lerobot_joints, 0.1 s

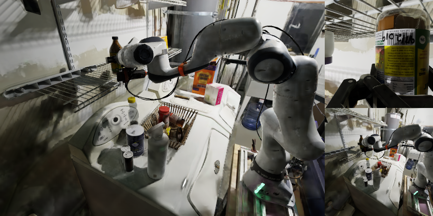R joints 28 19 -27 -89 -78 148 97, 825 -9 392, 80 -53 -27, 56 83 0, 70. Camera 262 657 620, 34 -78 -52, -90 -42 5
{"j1.pos": 28.1, "j2.pos": 19.3, "j3.pos": -27.2, "j4.pos": -89.1, "j5.pos": -77.5, "j6.pos": 148.2, "j7.pos": 96.8, "grip.pos": 79}

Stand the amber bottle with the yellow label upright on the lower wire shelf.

{"j1.pos": 28.1, "j2.pos": 19.3, "j3.pos": -27.1, "j4.pos": -89.3, "j5.pos": -77.4, "j6.pos": 148.1, "j7.pos": 96.5, "grip.pos": 34}
